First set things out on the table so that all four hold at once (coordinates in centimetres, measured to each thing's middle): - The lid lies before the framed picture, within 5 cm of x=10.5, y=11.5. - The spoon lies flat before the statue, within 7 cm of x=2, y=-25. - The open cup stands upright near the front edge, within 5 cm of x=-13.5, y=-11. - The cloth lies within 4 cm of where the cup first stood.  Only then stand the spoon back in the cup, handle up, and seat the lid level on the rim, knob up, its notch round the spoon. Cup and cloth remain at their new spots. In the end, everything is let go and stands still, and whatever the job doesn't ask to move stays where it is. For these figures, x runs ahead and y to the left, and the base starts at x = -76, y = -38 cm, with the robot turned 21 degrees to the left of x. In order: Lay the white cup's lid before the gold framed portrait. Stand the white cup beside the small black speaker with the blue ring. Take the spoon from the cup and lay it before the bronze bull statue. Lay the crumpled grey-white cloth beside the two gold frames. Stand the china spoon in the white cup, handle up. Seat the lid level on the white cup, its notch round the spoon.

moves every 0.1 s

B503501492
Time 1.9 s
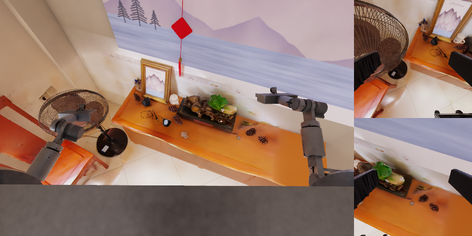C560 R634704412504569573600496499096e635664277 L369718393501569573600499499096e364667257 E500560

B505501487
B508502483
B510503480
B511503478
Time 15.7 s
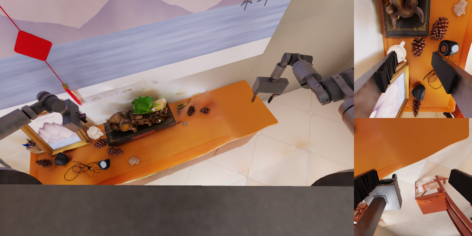C559 R632719408499599487600500492096e629615343 L360729373514599505535500406047e318639297 E500560

R500515500e499513500 L495509502498506505500e504512510
R499514500 L495508503499506505500
R500516501 L495510504499505505500
R500515500e499513500 L495509504499505504500e504511509
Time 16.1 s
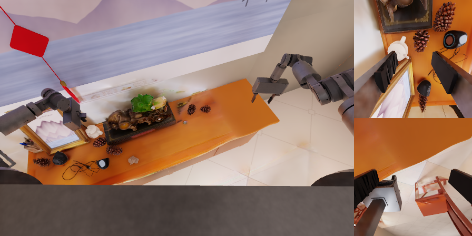C559 R632721411499599487600500493096e629616345 L358730374507600502528500404047e322639300 E500560

R500513500 L495507504499506504500
R500510501 L496505502499504503500
R500510500e497506500 L496505502499503503500e504505505
R500512500e498510500 L495506503499504505500e505508507
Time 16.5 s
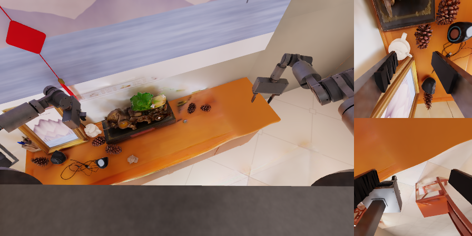C560 R635720407499599487600500492096e632615342 L359729375501600500521499402047e326638302 E500560

R501513500 L495507504499505505500
R500515500 L494509505499506505500
R500511500e497505500 L496506503500504503500e504505504
R499509500 L497504503500503503500
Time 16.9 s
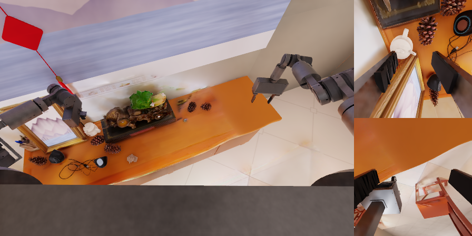C560 R630725408499599488600500492096e628620343 L353734376495600499515500401047e325642304 E500560

R501512500 L494507504499504505500
R501515500 L494509505500505505500
R500514500e496505501 L494508505500505505500e506506505
R499509500 L496505503499504504500
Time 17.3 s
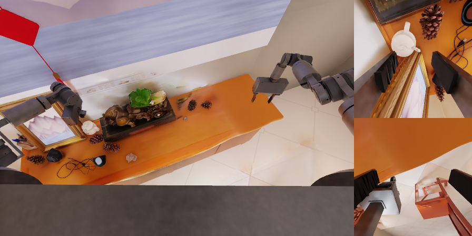C560 R637720410499599487600500493096e635616344 L357728379488599499508500400047e333637308 E500560

R500511501e497506500 L496507504500504503500e505506504
R500512500 L494506505500505504500
R501514500e496507500 L493509506500505505500e506508504
R499512500 L495507505500504505500
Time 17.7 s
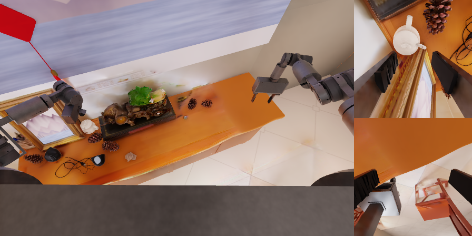C560 R636720406499599487600500493096e633615340 L353728377482598500501500400047e334636306 E500560

R501513500e497507500 L496507504500504504500e505508503
R499509500 L496505504500504504500
R500511501e498507500 L495507504501503504500
R500509500 L495504504501503504500
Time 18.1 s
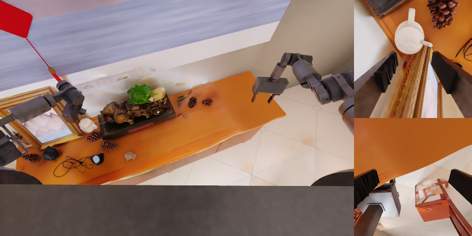C560 R634721410499599487600500493096e631616345 L349728384476597501495500400047e333637312 E500560

R501511500e498506500 L495506504500503503500e503506502
R499508500 L497503503500503503500
R500507500 L497502502500503503500
R501508500e498504500 L497504502500502502500e501504501
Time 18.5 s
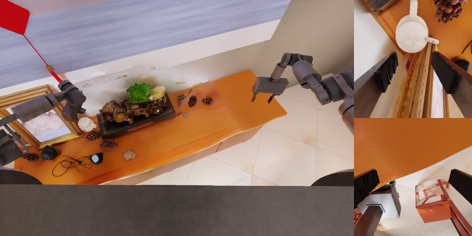C560 R639725404499599487600500490096e635621339 L352732386472596503488500401047e337641314 E500560

R500504500 L498500501
R499504500 L499501500
R500505500 L499501499
R500506500 L498501498
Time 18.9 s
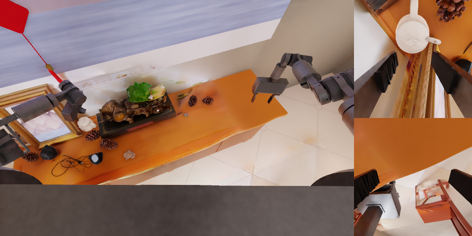C560 R638726404499599487600500490096e634621339 L352732386471596503487500401047e337641314 E500560

R501507501 L498502499
R500504500 L498500499
R500504500 L498500499
R499503500 L499500499
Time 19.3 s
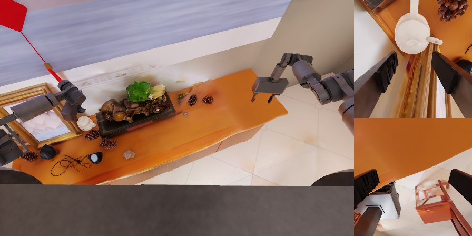C560 R631720409499599487600500494096e629616344 L344727383471596502490499400047e332636310 E500560

R500504501e499503500 L499501500e499503499
R500503500 L499499499
R499503500 L499499498
R500503500 L499499499
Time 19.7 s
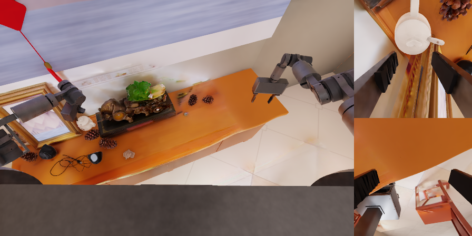C560 R631721409499599487600500493096e629615344 L344727383471596502490500400047e332636310 E500560

R500503500 L499499499
R500503500 L500499499
R500502501 L499499499
R500502501 L499499499
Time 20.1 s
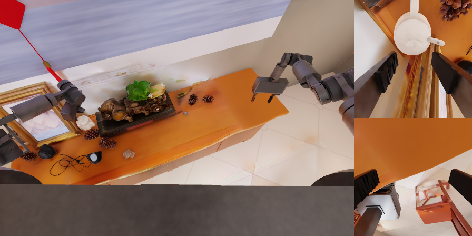C559 R629719412499599487600500493096e627615347 L342726388471596503490499401047e330635315 E500560

R501505501 L499500499
R500503500 L499499499
R500502500
R500502500 L499498498
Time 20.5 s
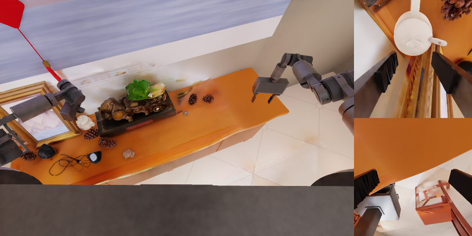C559 R630720412499599487600500492096e627615347 L342726388471596503490500401047e330635315 E500560

L500498498
L500497499
L500497499
L500497499
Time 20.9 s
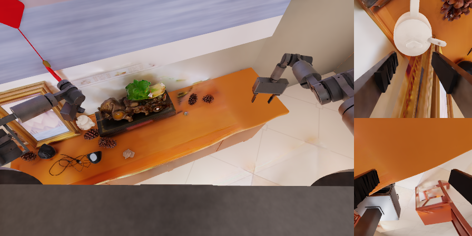C559 R630720412499599487600500493096e627615347 L342726388471596503489500401047e330635315 E500560

L499498499
hold
hold
hold
L500506501500503501495
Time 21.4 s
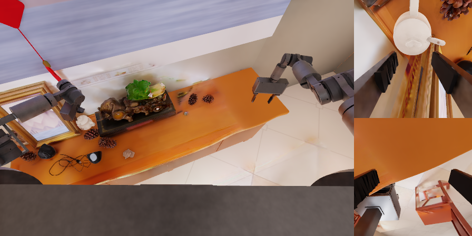C559 R630720412499599487600500493096e627615347 L342726388471596503489500401046e330635315 E500560

L501512502500505501495
L502512501500505500495
L501511500
L500513499
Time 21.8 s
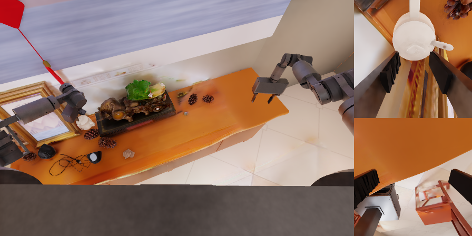C559 R630720412499599487600500493096e627615347 L342731389471596505484500401040e331636315 E500560

L500512499
L500509499500500500495
L500506500500500500495
L500504500500500500491
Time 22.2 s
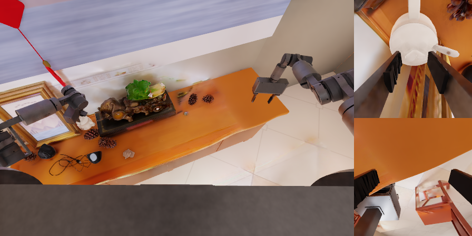C559 R630720412499599487600500493096e627615347 L342734388471596505484500401033e333637314 E500560

L501502499500501500491
L501501499500501500491
L500501500500500500491
L500501500500500500491
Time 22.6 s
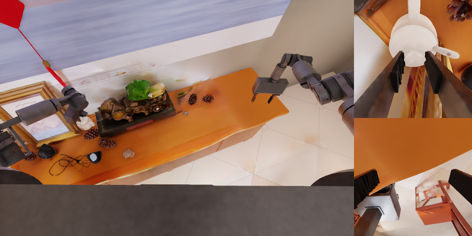C559 R630720412499599487600500493096e627615347 L342734388471596505484500401027e333637314 E500560

L500500500499500500495
L500496500499500500495
L500493500500500500495
L500485500500500500505
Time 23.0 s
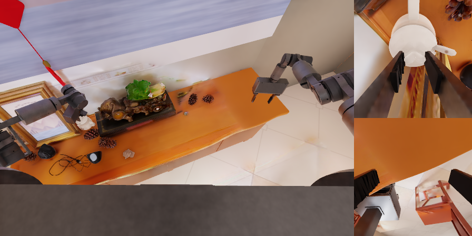C559 R630720412499599487600500493096e627615347 L342732388471596504484499401027e332637314 E500560

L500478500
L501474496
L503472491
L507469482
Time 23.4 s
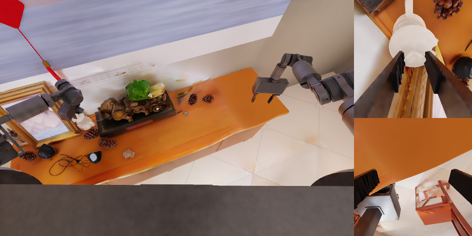C559 R630720412499599487600500493096e627615347 L344719385471596504484499401027e326634313 E500560

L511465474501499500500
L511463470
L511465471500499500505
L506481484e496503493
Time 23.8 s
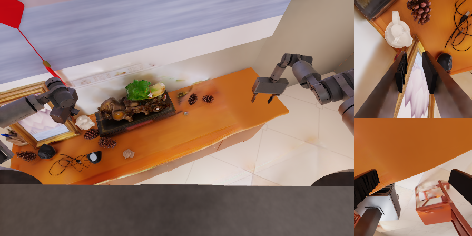C559 R630720412499599487600500493096e627615347 L348705373470595504486500401020e320633308 E500560

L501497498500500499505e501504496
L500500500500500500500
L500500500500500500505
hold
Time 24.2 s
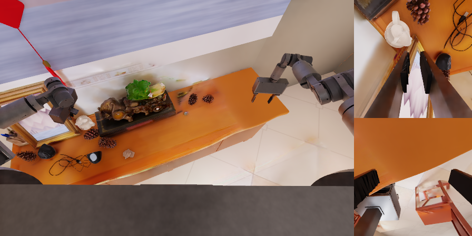C559 R630720412499599487600500493096e627615347 L348704373471596504486500401014e320634308 E500560

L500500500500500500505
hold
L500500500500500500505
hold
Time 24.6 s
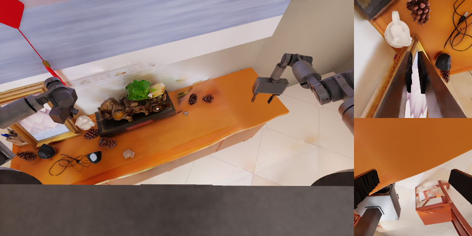C559 R630720412499599487600500493096e627615347 L348704373471596504486500401007e320634308 E500560

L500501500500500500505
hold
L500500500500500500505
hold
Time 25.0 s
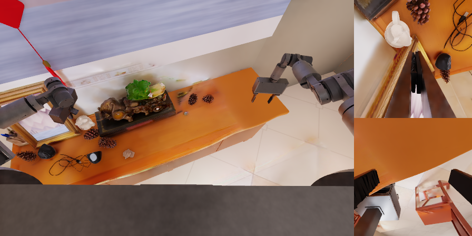C559 R630720412499599487600500493096e627615347 L348704373471596504486500401001e320634308 E500560

L500500500500500500505
hold
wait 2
L500505503498504500515
L499510507496509500515
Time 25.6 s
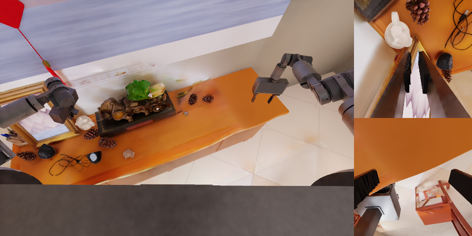C559 R630720412499599487600500493096e627615347 L348705373471596503484499401010e320634308 E500560

L498511508495509500505
L498511508495509500500
L499511508495509499500
L499511507495509499500
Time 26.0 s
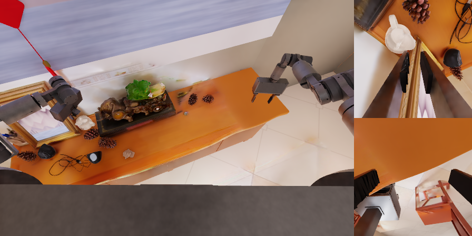C559 R630720412499599487600500493096e627615347 L347711377472596500467490406015e323633312 E500560

L499511508496509500505
L499511508496509500505
L499511508495509500500
L499506505497505500500
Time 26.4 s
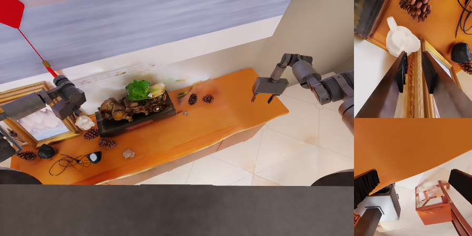C559 R630720412499599487600500493096e627615347 L347715380472596497456485412020e326632315 E500560

L500505504498505500500
L499508505497507500500
L499508506496507500500
L499507506497506500500
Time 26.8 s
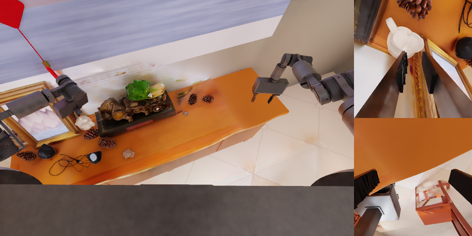C559 R630720412499599487600500493096e627615347 L346718383472596495447481417020e328632317 E500560

L500507505497505500505
L500507504497505500505
L500505504498505500500
L499505503498505500500
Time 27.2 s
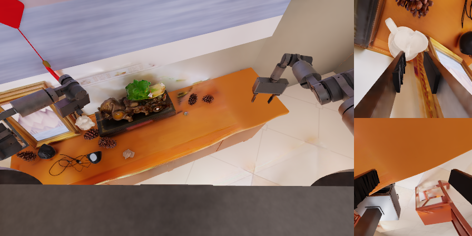C559 R630720412499599487600500493096e627615347 L346721384471596494441477423024e331632319 E500560

L499505503498504500500
L500504503498503500500
L500503503499503500500
L500503502499503500500
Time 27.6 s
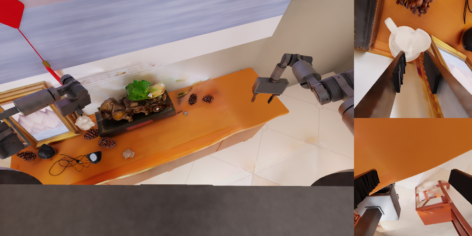C559 R630720412499599487600500493096e627615347 L346722386471595493437476426024e333632321 E500560

L500503502498502500500
L500503502499502500500
L500503502499502500500
L499503501499502500500
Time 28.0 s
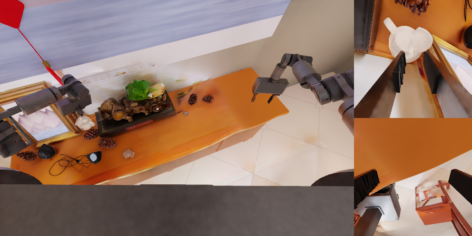C559 R630720412499599487600500493096e627615347 L346724387471595492435474429024e334632322 E500560

L500502502499502500500
L500502501499502500500
L500502502
L499502501499502500500
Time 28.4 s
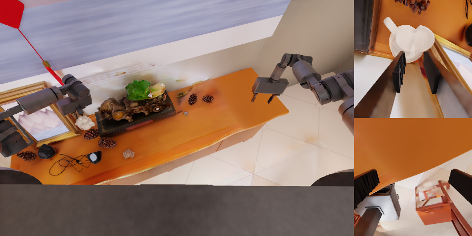C559 R630720412499599487600500493096e627615347 L345724387471595492433473431024e335632323 E500560

L500502501
L500502502499501500500
L500502501499502500500
L500502501
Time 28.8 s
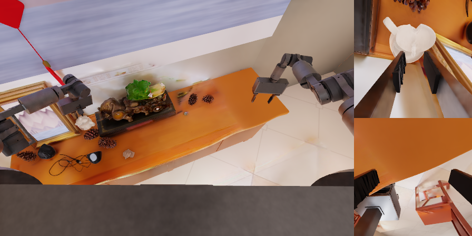C559 R630720412499599487600500493096e627615347 L345725388471595491431473433024e336631323 E500560

L500502501499502500500
L500502501
L500502502
hold
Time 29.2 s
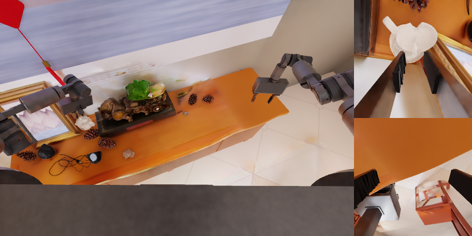C559 R630720412499599487600500493096e627615347 L345726388470595491430472434024e337631324 E500560

hold
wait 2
L498506499500501500494
L496511498500501500494
L496513497
